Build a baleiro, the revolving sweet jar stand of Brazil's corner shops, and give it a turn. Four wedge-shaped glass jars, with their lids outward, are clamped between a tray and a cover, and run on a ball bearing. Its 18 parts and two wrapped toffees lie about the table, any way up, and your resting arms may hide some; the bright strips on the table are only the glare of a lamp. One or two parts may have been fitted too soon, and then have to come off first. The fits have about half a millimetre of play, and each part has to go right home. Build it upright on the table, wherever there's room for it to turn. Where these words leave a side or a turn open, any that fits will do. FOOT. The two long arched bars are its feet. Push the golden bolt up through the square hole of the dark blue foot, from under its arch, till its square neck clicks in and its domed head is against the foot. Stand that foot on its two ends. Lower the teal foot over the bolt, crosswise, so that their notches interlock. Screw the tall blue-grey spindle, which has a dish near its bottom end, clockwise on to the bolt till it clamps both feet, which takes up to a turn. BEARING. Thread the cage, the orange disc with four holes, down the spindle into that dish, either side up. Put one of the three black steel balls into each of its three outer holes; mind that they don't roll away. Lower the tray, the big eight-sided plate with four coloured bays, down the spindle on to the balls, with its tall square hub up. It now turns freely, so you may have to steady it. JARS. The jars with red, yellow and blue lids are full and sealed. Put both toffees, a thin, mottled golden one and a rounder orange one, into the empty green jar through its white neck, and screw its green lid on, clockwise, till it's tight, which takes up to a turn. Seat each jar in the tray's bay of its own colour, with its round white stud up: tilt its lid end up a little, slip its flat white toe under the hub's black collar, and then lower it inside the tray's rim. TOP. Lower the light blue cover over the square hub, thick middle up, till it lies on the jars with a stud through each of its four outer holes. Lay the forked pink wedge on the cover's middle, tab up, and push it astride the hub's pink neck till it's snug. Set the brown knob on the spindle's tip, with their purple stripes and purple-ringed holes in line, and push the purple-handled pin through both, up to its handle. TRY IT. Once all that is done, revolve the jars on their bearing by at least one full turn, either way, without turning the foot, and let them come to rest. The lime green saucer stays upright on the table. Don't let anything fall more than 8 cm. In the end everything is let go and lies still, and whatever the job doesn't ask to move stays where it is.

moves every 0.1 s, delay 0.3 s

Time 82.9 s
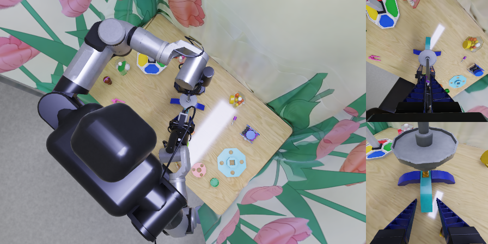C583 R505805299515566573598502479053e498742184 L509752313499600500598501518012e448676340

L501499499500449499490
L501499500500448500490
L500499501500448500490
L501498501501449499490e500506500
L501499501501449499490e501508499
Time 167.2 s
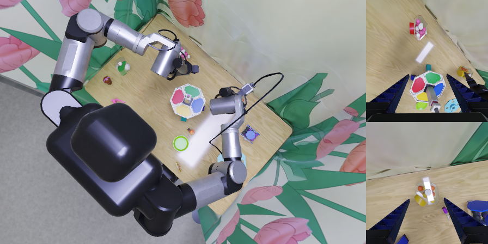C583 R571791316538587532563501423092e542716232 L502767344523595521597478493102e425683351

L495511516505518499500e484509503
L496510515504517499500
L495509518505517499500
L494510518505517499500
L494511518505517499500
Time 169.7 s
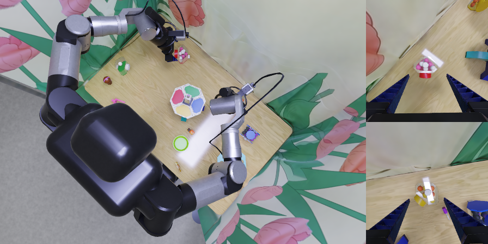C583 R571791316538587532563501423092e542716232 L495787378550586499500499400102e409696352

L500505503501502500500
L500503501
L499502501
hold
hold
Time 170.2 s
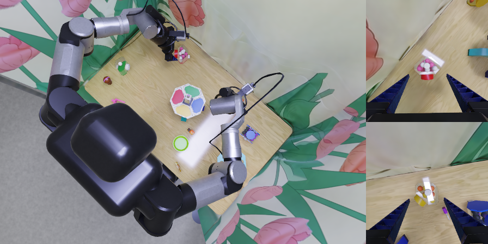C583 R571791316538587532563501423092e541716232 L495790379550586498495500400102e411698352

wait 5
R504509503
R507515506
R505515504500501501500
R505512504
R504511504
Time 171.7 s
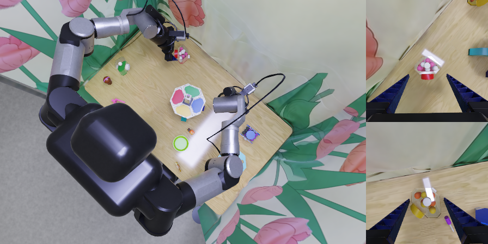C583 R575799318538587532562501422092e538717237 L495790380550586498495500400102e411699352

R500506502
R500506503
R500505502
R499502501
R498501501
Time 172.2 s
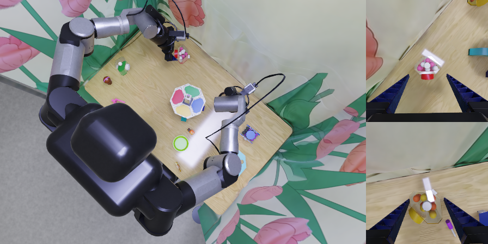C583 R576802319538587532562501422092e537717238 L495790380550586498495500400102e411699352

R498500501
R498500501
R498500501
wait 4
R499500500500500500460
R499500500500500500460
R500500500500500500460
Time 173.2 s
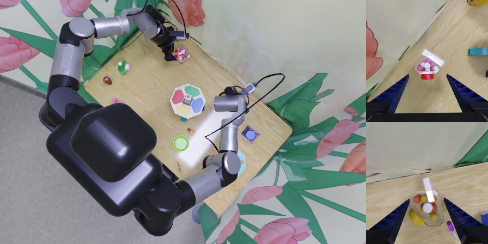C583 R576802319538587532563501422086e537718239 L495790380550586498495500400102e411699352

R500501499500500500460
R500501499500500500460
R500500499500500500460
R500485499
R501470499
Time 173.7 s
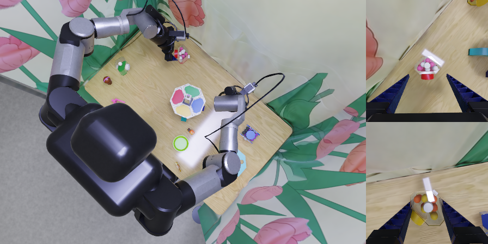C583 R576802320538587532563501422067e538717238 L495790380550586498495500400102e411699352

R501458493501496500490
R500455486501492500490
R500457472500487501490
R497457466500484502490
R496460463500483501490
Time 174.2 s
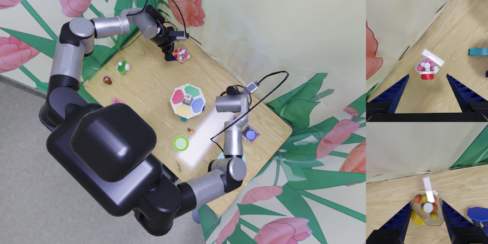C583 R576788315536587533566501425067e543712230 L495790380550586498495500400102e411699352

R491462466500482501490e511482454
R481474474500482501490e505488464
R473484482500483501490
R479493491500489501490
R479496494500489501490
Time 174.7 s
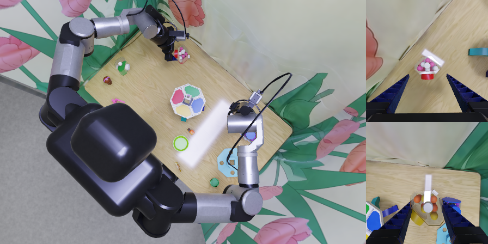C583 R572771298521589540586502449067e551704209 L495790380550586498495500400102e411699352

R471497494500486501490
R475498495500489501490
R475498495500488501490
R470498492500485501490
R475499494500488501490
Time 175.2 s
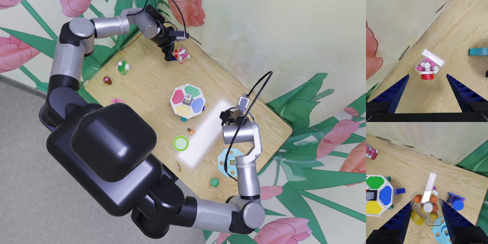C583 R558769293510590543595504470067e552701201 L495790380550586498495500400102e411699352

R475499494499488501490
R469499493499486501490
R474500494500489501490e498505496
R473501498500490501490e497509501
R468500503500489501490
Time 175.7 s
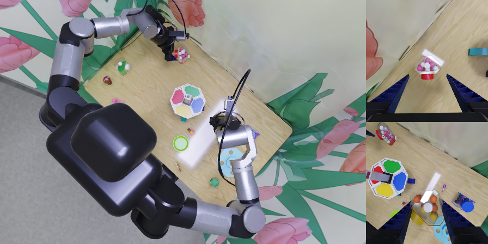C583 R543769290497591542600506493067e552701199 L495790380550586498495500400102e411699352

R464501504500487501490
R465502507500489501490
R465503510500491501490
R465503512500491501490
R477502507500494500490
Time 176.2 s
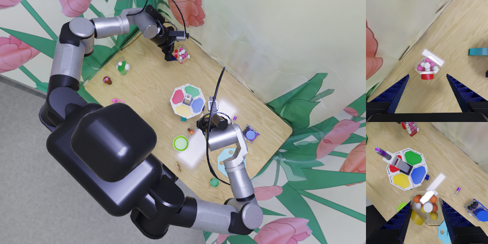C583 R526771291487591540599509513067e551705203 L495790380550586498495500400102e411699352

R478501508500494500490
R472503510500493500490
R469503511500493501490
R478502507499495501490
R484504508500496500490e493511513
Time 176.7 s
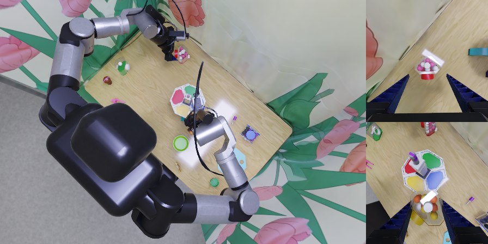C583 R513772295482591537596509525067e549709211 L495790380550586498495500400102e411699352

R487506508500496500490e492512511
R488506506500497501490
R492505506500498500490
R493504505
R494502504500498500490
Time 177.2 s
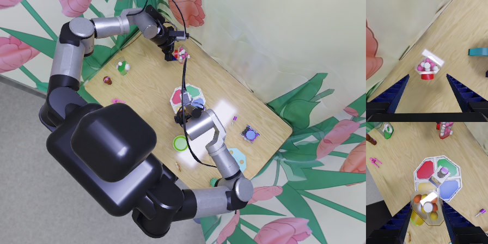C583 R503775298478591535594511532067e546714218 L495790380550586498495500400102e411699352

R496502503
R496502504
R496502504500498500490
R496502504
R497501503
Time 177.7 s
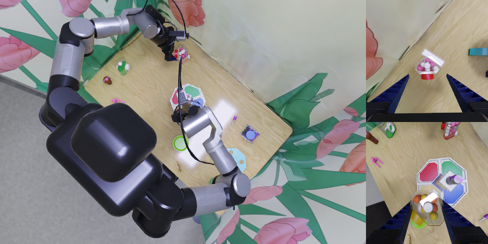C583 R500777300476591534593511535067e544716221 L495790380550586498495500400102e411699352

R499500502
hold
hold
hold
hold
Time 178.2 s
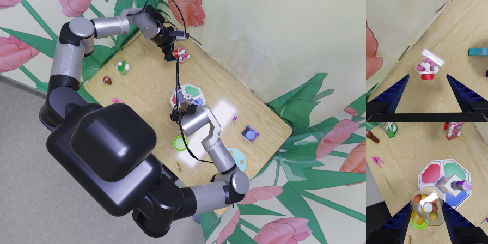C583 R499777301476591534593511535067e544717222 L495790380550586498495500400102e411699352

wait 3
R501502501502500499490
R503504501504500499490
R501506500
R501506501
R502503504
R502502505
R502500506
R501500505
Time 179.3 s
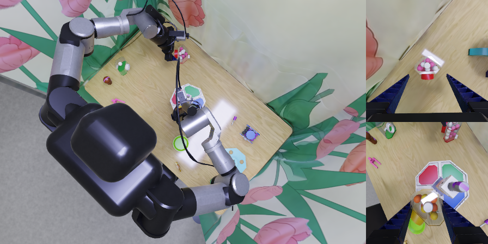C583 R501779302477590537593509536067e544717221 L495790380550586498495500400102e411699352

R501500504
R500500502503500499490
R499501500505500498490
R499502499506500497490
R499502499506500497490
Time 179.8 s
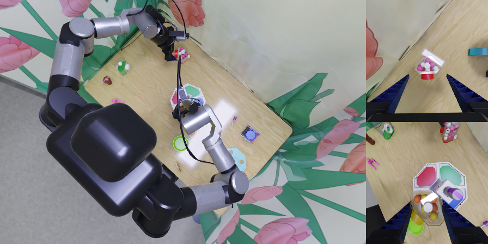C583 R501779304478590538593508536067e543718221 L495790380550586498495500400102e411699352

R499502499506500498490
R499502499506500498490
R499501500504500499490
hold
hold
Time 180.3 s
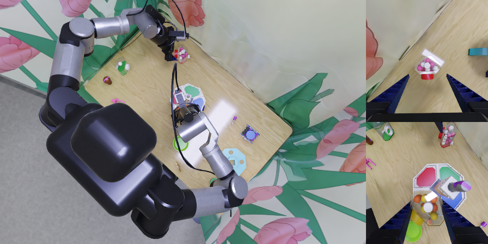C583 R501780304482586547593500536067e543719217 L495790380550586498495500400102e411699352

hold
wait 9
R500501499500500500537
R500501499500500500537
R500501498499500500531
R500501499499500500512
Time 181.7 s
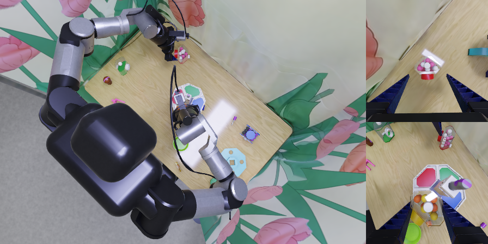C583 R501780304482586549593499536081e543720215 L495790380550586498495500400102e411699352

hold
hold
hold
hold
R503483490
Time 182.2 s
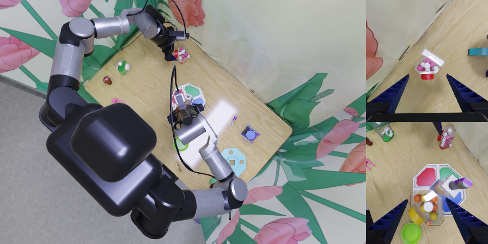C583 R501780304482586548593499536102e543719214 L495790380550586498495500400102e411699352

R507467481
R515462490504506499500
R519467500507513499500
R526481496506513499500
R531492489505511499500
R534498486505511499500
R520499491503506500500e497499476
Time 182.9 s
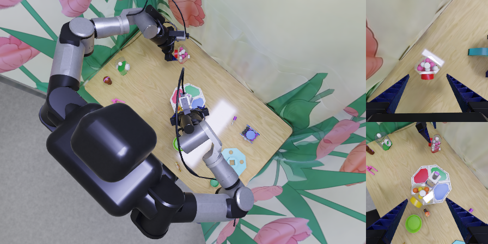C583 R509766299489583554597497524102e547713207 L495790380550586498495500400102e411699352

R520499491502506500500e496498477
R528498489504509500500
R534499485505510499500
R522500489503507500500
R522499489502507500500
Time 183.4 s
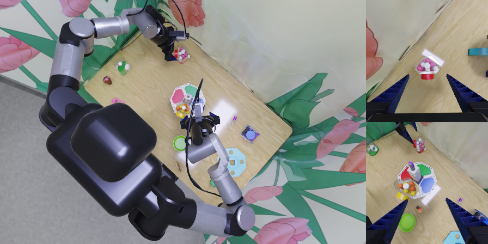C583 R525766292500579561600495506102e546709192 L495790380550586498495500400102e411699352

R529498488504509499500
R535499485504510499500
R522500489502506500500
R524500488503507499500
R529499486504510500500e489493478
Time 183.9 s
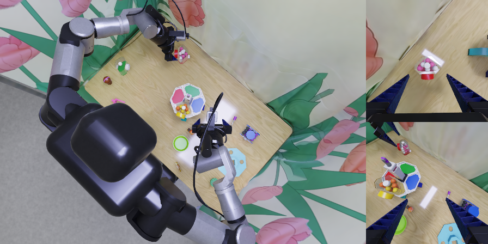C583 R537765287508576565600495493102e544704180 L495790380550586498495500400102e411699352

R534501481504511500500
R523500488503508499500
R523500486502508499500
R527498484504510500500
R533499479505512499500
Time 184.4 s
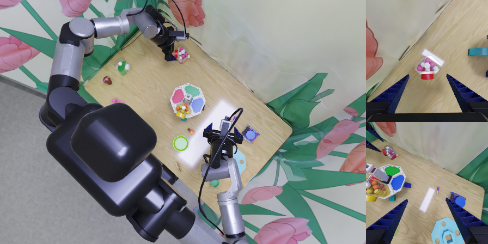C583 R550766280519572567598494479102e539699170 L495790380550586498495500400102e411699352

R520500486503508499500
R520501486503508499500
R527499484504510499500
R532500479504512500500
R520499488503507500500
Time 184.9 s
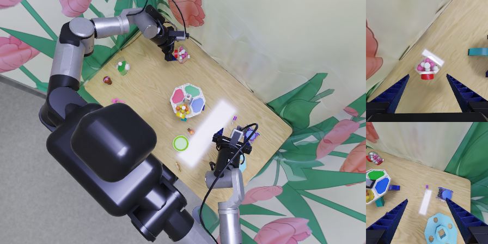C583 R564765272532566568592496461102e534698163 L495790380550586498495500400102e411699352

R518508489503507499500
R522515486505510499500
R523520483505512500500
R515525490503509500500
R506532496502506500500
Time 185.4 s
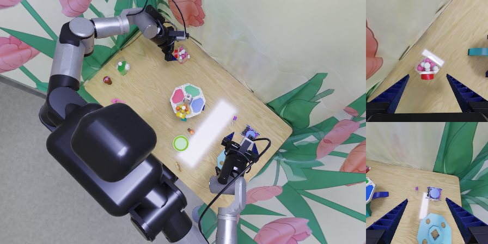C583 R574768265542562566585498448102e528702160 L495790380550586498495500400102e411699352

R501534499502504500500
R500525499501503501500
R502519502501502501500
R504516504501502499500e490519509
R503516503e490518509
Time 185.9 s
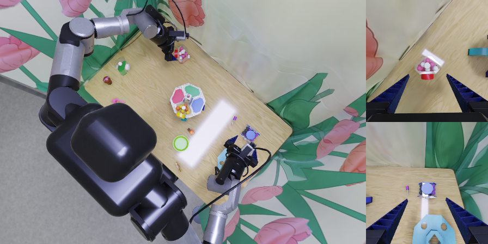C583 R578782262549560564579500439102e519716161 L495790380550586498495500400102e411699352

R502513503
R503510502501501500500
R502508502
R501507501
R501505502
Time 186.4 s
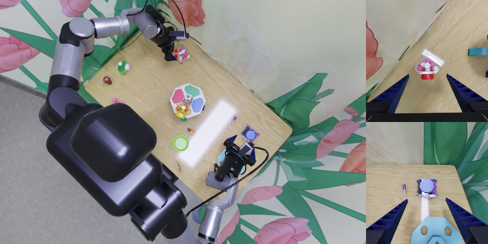C583 R579790264551558563577501437102e515723165 L495790380550586498495500400102e411699352

R501505502500501500500
R502505502
R501506501
R501503500
hold
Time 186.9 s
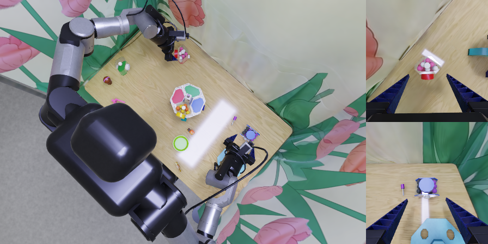C583 R580793264551558563577501436102e514725166 L495790380550586498495500400102e411699352

hold
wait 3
R506505507
R510510512500501500500
R508510511
R506508508
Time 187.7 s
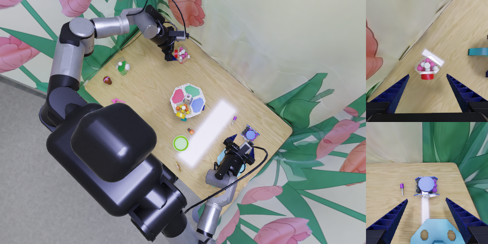C583 R582795266552558563577501436102e515727169 L495790380550586498495500400102e411699352

R506507507
R505506507
R503505505
R502504504
R502504504
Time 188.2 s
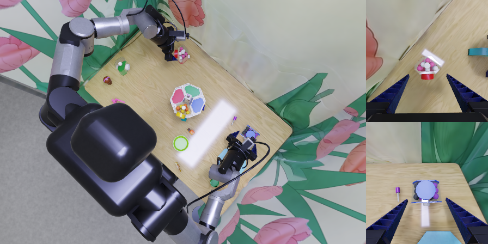C583 R585798270552558562576501435102e517729174 L495790380550586498495500400102e411699352

R502504504
R503503504
R503504504
R502503504
R500502502
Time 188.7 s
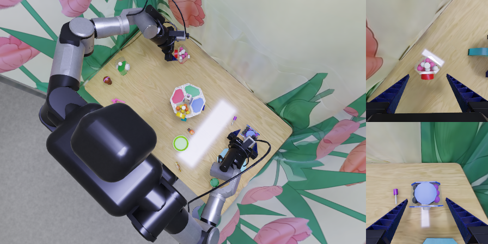C583 R586800271552558562576501435102e518730176 L495790380550586498495500400102e411699352

hold
hold
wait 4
R500500500500500501460
R500500500500500501460
R501499500500500500460
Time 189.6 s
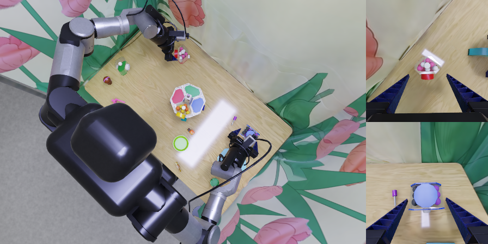C583 R587801272552558562576501435096e519731177 L495790380550586498495500400102e411699352

R500499500500500500460
R500500500500500500460
R500500500500500500460
R500484500
R500468500
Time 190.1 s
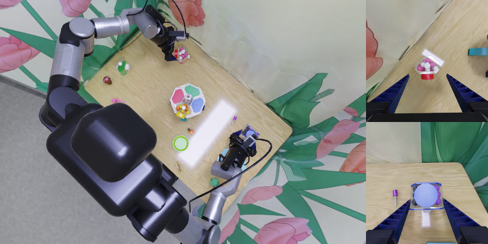C583 R587801272552559562576502435082e520730176 L495790380550586498495500400102e411699352

R494458506500504505490
R487460510498507510490
R481462516498507513490
R480465517498508514490
R480468516498509515490
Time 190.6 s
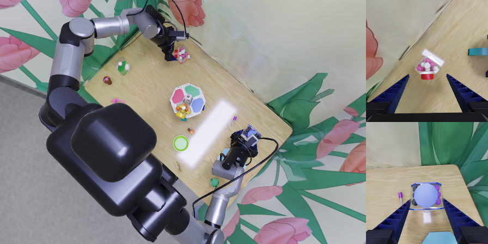C583 R582787273549567556570508429082e524726177 L495790380550586498495500400102e411699352

R480468516498509515490
R480469516498509514490
R480471517498509515490e516502538
R480478517498509515490e514502539
R481484516497510515490
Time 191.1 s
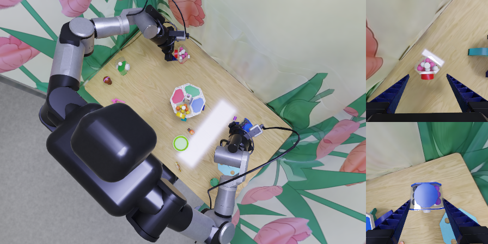C583 R572775278538581545554520418082e533725187 L495790380550586498495500400102e411699352

R479492514497509516490
R478496515497509516490
R479499514497510516490e512489525
R479499515497510516490e513486521
R481500512496509516490
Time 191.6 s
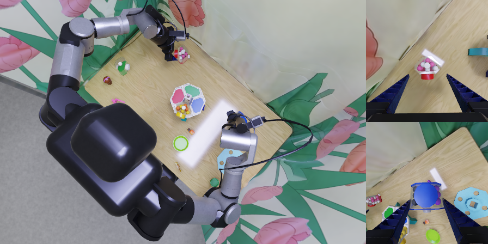C583 R561769285519592534532527409082e539724204 L495790380550586498495500400102e411699352

R479499513496509516490
R478499513496510516490
R478499514497510517490e507489515
R478500513497510517490e508487511
R482501511496510515490
